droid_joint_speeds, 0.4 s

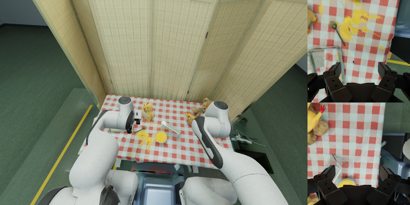R joints 0 -42 -1 -153 -1 111 44, 328 -259 324, 0 0 -100, -100 0 0, 85. L joints 0 -33 -3 -155 -1 123 37, 357 237 273, 2 2 -100, -99 -10 -2, 71. Camera -66 60 1113, 63 2 -78, 7 -100 3

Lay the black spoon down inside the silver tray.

[0.00, 0.00, 0.00, 0.00, 0.00, 0.00, 0.00, 0.00, 0.06, 0.90, -0.18, 0.27, 0.05, 0.66, -0.82, 0.56]
